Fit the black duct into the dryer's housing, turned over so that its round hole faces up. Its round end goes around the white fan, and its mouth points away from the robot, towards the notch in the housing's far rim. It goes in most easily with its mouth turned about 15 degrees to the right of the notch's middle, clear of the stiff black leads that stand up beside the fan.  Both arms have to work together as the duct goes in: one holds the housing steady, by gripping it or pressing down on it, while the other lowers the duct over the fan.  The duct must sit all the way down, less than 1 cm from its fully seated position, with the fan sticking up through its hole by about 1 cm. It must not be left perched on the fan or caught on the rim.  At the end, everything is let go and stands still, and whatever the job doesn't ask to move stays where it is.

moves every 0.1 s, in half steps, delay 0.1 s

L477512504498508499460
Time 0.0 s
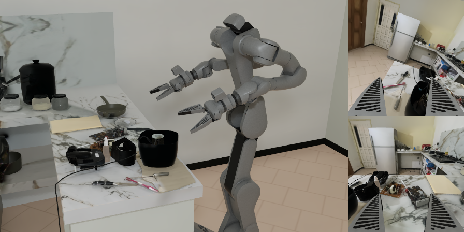C520 R470660771413538469466499594118e629616808 L512655650412534468457468585119e660621719

L455524511494518498460
L434528510493524497460e480582394
L428526503491526497461e471584376
L431522502489524496469
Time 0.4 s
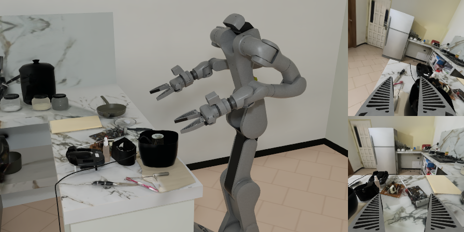C520 R470660771413538469466499594118e629616808 L504660651409535477466473590055e657630709

L428518505491524495493
L426520504491526495500
L435516503491524495500
L435516503492524493500
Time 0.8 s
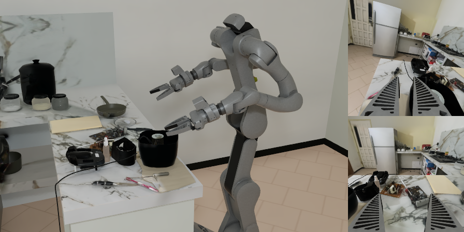C520 R470660771413538469466499594118e629616808 L491666651408539489480480596035e647642689

L430518506493526491500
L439512503492522493500
L439512503493524491500
L431516507493528489500
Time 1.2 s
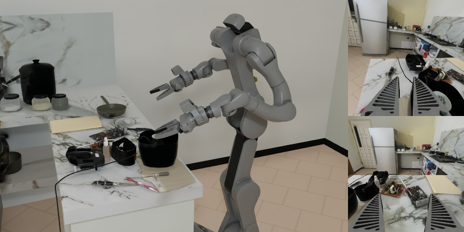C520 R470660771413538469466499594118e629616808 L479670652410544502495485599035e634648671

L442508500493522491500
L442508500493522489500
L435516508493526485500
L449504498493518491500
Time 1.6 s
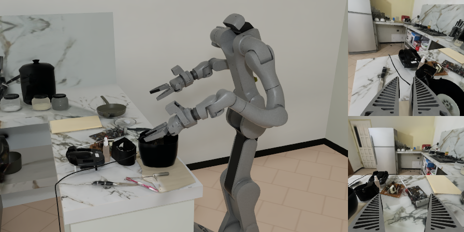C520 R470660771413538469466499594118e629616808 L467674654416552515511488599035e618646653

L449502498493520489500e427454422
L442516513494528483500e402436408
L435514502488528481500
L435508502488526481500
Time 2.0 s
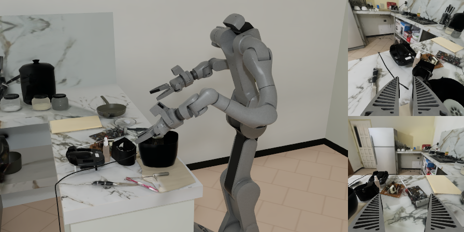C520 R470660771413538469466499594118e629616808 L457679658426562527527490596035e600637637

L440506506489524479500
L441502499487524478500
L444498503485522477500e370400471
L444492501484518479500
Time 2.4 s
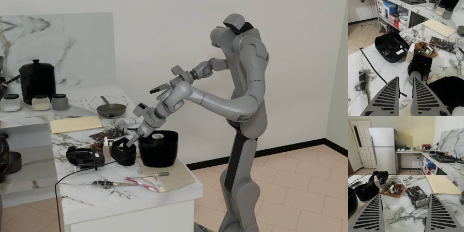C520 R470660771413538469466499594118e629616808 L448686664446576536544490589035e576622627

L458478493491510490500
L467482503495506492500
L481504516494508487500
L481502523494510487500
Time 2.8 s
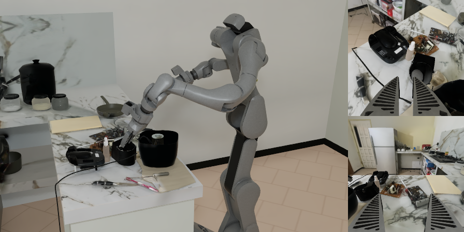C520 R470660771413538469466499594118e629616808 L443687665458584535550490586035e559610627

L482498515495508492500
L484494509496504494500
L488496508496504494500e466466511
L491500507494504493500
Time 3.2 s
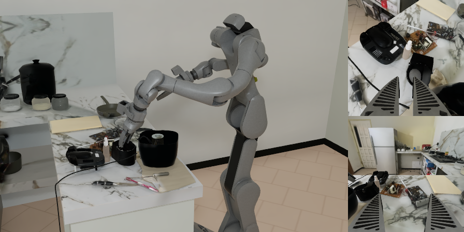C520 R470660771413538469466499594118e629616808 L441689669466588534554489583035e549604630

L485494505494504493500
L488496508494504493500
L488496508494504493500
L493498508494504493500
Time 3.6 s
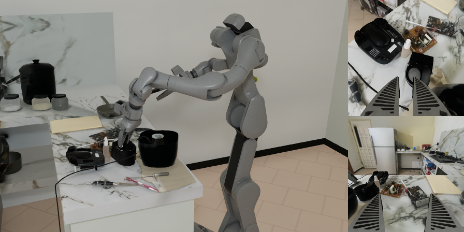C520 R470660771413538469466499594118e629616808 L440690670472591531556489582035e542598634

L493498506496504494500
L495496502
L494494500
L496498500
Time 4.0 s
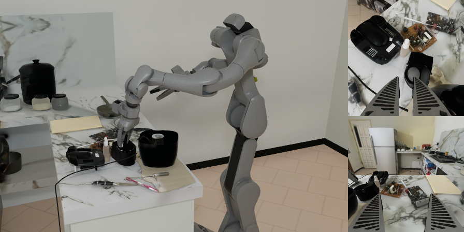C520 R470660771413538469466499594118e629616808 L439690671476592530557488582035e538595637

hold
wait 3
L492526504498504499500
L486548508496506499500
L489540513
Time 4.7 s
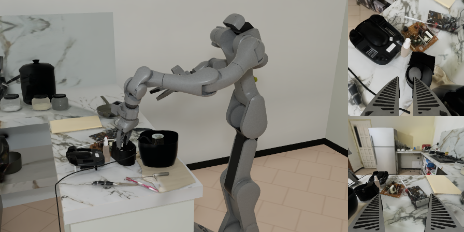C520 R470660771413538469466499594118e629616808 L438693671476593529558490581035e536595639

L491532514
L490534509
L493532508
L495526509
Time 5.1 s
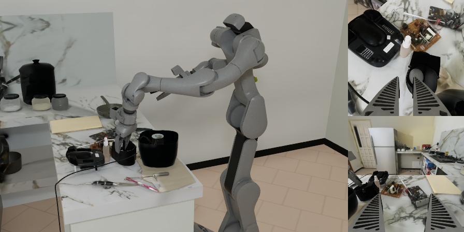C520 R470660771413538469466499594118e629616808 L436699673477593529559490580035e533597643

L496522505
L499516504
L497514501
L497512501
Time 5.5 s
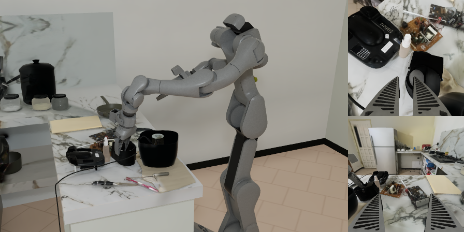C520 R470660771413538469466499594118e629616808 L435703675477593529559489580035e532598645

L497514503
L497514503
L497514503
L497510501
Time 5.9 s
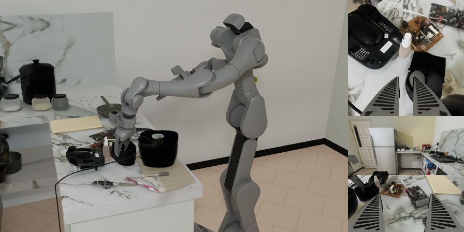C520 R470660771413538469466499594118e629616808 L434705675477593529559489580035e532599646

L500506500500502500465
L501504498498502499465
L501502498500500500484
hold
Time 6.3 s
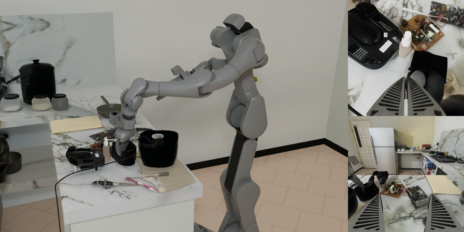C520 R470660771413538469466499594118e629616808 L434706675477593529560490580004e531599647

hold
hold
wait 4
R495498485504494508500 L497488507
R489496472505490515500 L493478514
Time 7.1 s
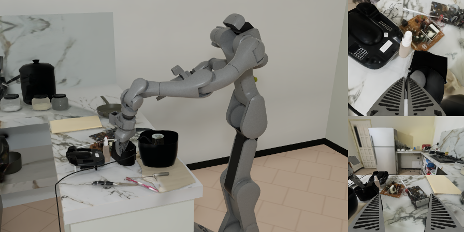C520 R470660770413538468465498594118e628617809 L434706675477593529560490580004e531599647

R485492454508484524500 L489460517
R485488443510480529500 L490450522
R484488441510478531500 L493442519503498499497
R484488441509478533500 L496438516
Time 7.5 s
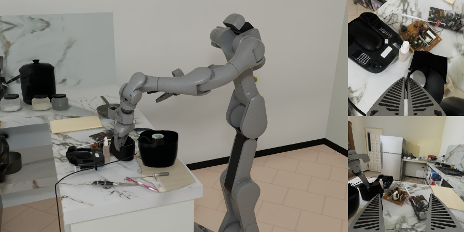C520 R467659762412525461457487589118e625620814 L433699677477593528559490580004e530596647

R487488442509476533500 L496432511
R489488443510476531500 L497432507
R488488446511478534500 L499428504
R487486448511478534500 L501428503498502499497
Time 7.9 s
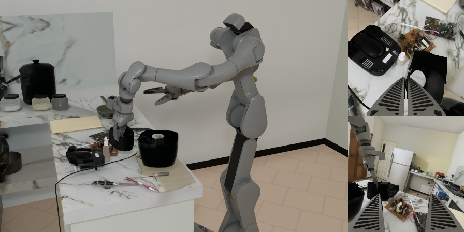C520 R465657751415509448448472581118e617629819 L432686679477593529559489580004e530590646

R488486451509478533500 L499430504500500500497
R490486452509476533500 L498432506504498500497
R490488453509476533500 L498442510515492499497e503464491
R491486454511476534500 L497448514522488498497e507472486
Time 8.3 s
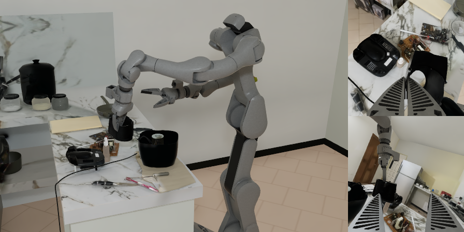C520 R464655741424495436444456570118e606639822 L432674681477592532558487580004e530584644

R493484457512476532500 L502456501525484496497
R493484457512476532500 L513458511529486496497
R494486459512476532500 L526472510531486492497
R493484461510476531500 L533478510534486489497
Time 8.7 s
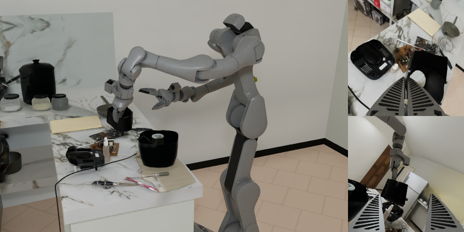C520 R463653733437484424445440558118e591647825 L432664683475585546550471582004e533582640

R495484462510476531500 L536480507536484490497e529508468
R499484463512476530500 L537484503536484490497e534510466
R500482466512476530500 L536486490532484488497
R499484468510476529500 L539486498534486489497
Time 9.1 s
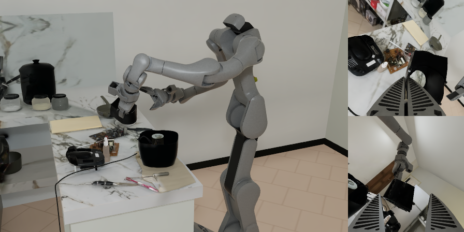C520 R462650727454479414450426545118e574652827 L439659686474573563540448576004e539585634

R500484470511476528500 L544488503535486487497
R500482472511478528500 L546492502535486487497
R502482473513478528500 L546492502535486487497
R501482475514478526500 L547496500535488487497e543524476
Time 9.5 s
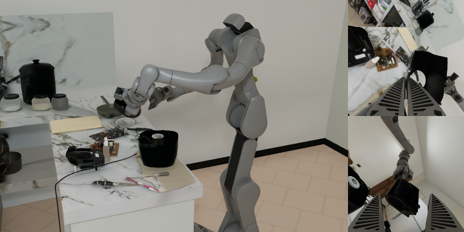C520 R462647722472478407459415533118e557653827 L446655686471557577529429564004e547592628

R502482477514478526500 L545496500535488487497e543522477
R502484477513478528500 L538492491532484488497
R501482479513478528500 L540490496532486488497
R501480481512480526500e412470506 L549498501533488487497
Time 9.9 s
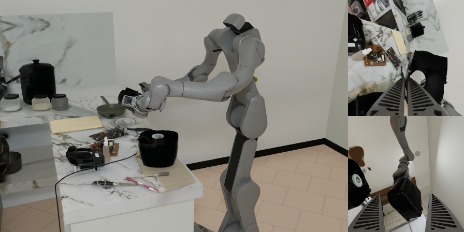C520 R463644717490482402471406520118e540651826 L453651687467539586518413547004e556597624

R503480482514480526500e417464510 L545496500535488487497
R499478485516480527500 L545496500535488485497
R499474485514480526500 L544496501535488485497
R501478485514480526500 L545496500533486487497
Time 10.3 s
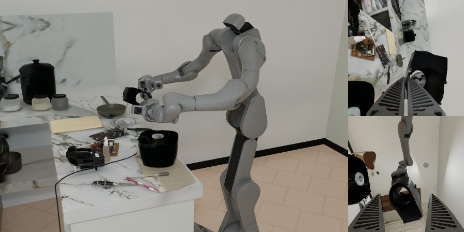C520 R464639714506490401485402509118e525645826 L461648687462520590507403525004e565604622

R501486492508488518500e452466508 L532504501521492491497e534502489
R500486494507490515500e460462517 L529510502516494491497e523490489
R498490493511490517500 L516482491518492496497
R496484492508490518500 L520490497519492494497
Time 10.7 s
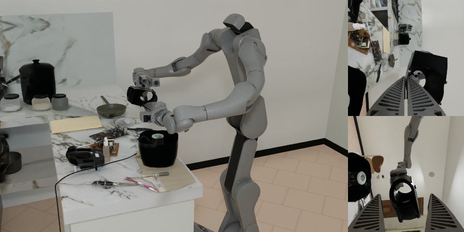C520 R465636712516497401496400502118e515639826 L468647688457508590500400509004e572606620

R500494496507494511500 L516496502515496495497
R504496495505494508500e477470515 L513498500510496495497e511488493
R504494495505494508500e476464519 L511492500511496498497e509484493
R492490499507496511500 L507486492509494499497
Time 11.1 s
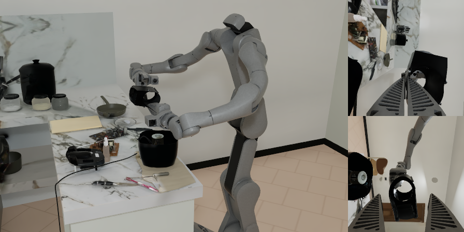C520 R466635710522502402503400499118e510635826 L471647688455501589495400499004e576607620

R494494498505496510500 L506484496511494500497
R501498498505494508500 L511498500510496497497
R503496497505494508500e479468511 L511496500510496495497
R501496496505496508500e480464518 L507492498510496497497e504490495
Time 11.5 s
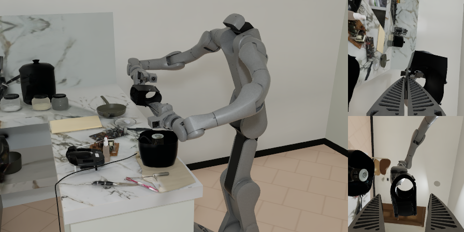C520 R467633709526506404508400496118e506630827 L473644688452495587494401491004e579606619

R490496503504500508500 L504500500e497488497
R493500502 L495488496
R498506499 L494488498
R498506499 L498494499
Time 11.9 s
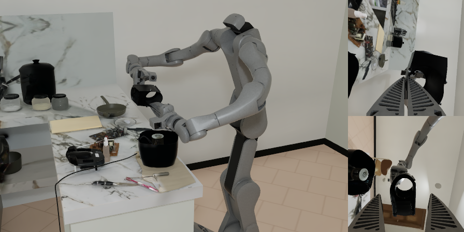C520 R466632710526508404511401495118e504627829 L474645688451494587493401489004e580605619

R500506500 L498494499
R500506500 L498496499
hold
hold
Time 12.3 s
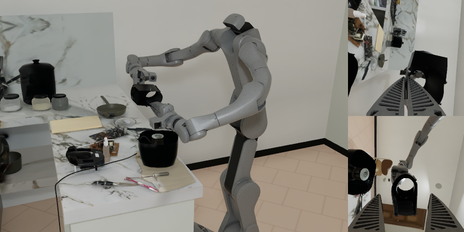C520 R465632710526508404512401494118e504627828 L474645688451494587493401489004e580605619

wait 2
R503502482
R506504466501500498500
R504496472
R503484475e490484505
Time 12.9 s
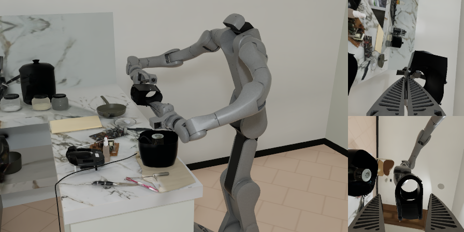C520 R466636706526511404511401492118e504627828 L474645688451494587493401489004e579605619

R503486474e489482507
R498482478 Le493488497
R499482480496500499500 Le491486497
R502486484 L497492497
